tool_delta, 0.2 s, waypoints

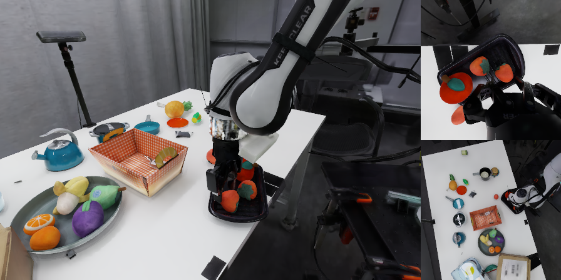R 32 412 448, -3 99 -10, -57 -10 -82, 62. Camera 459, -1 49 87, 100 2 0

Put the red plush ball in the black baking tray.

R483476442501502500499
